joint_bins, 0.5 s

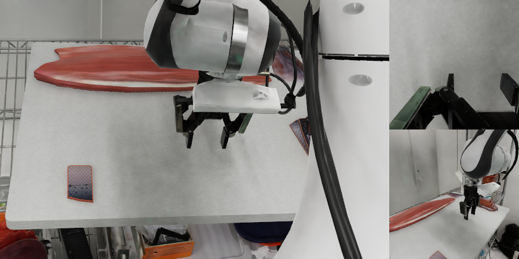R joints 4 32 -6 -119 8 150 -9, 584 -15 98, -1 2 -100, -1 100 2, 61. Camera -126 180 744, 74 -18 -64, -13 -98 13

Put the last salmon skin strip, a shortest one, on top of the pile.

147 128 130 121 126 136 148 177
